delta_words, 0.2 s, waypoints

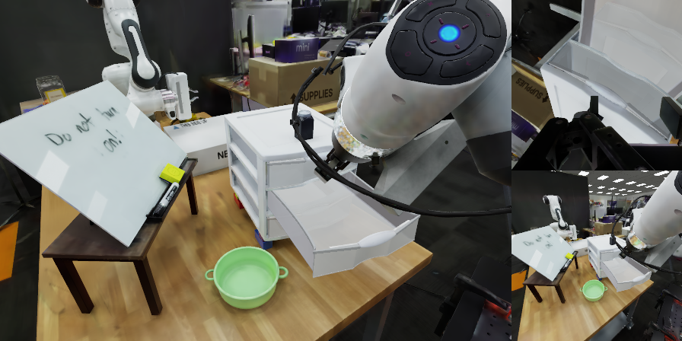R 147 248 471, 6 66 75, -73 54 -42, 64. Camera 594, -2 49 87, 100 4 0

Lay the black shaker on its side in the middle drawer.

R left 2 up 24 away 79 tipnear 6 cw 1 tipleft 13 open 1
